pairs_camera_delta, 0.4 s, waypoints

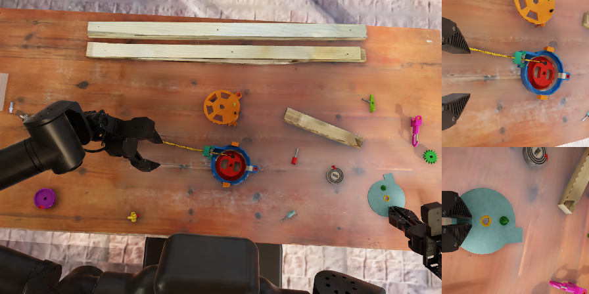R 517 194 1078, -10 -29 95, 98 -21 4, 9. L -181 17 1019, 42 24 88, -8 97 -23, 59. Camera 1122, 0 -23 -97

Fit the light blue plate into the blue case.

R: position x=-40 y=-17 z=-27 rotation rx=+0.7 ry=-1.8 rz=-5.2 grip=-9 | L: position x=+0 y=+0 z=+0 rotation rx=+0.0 ry=+0.1 rz=+0.1 grip=+1
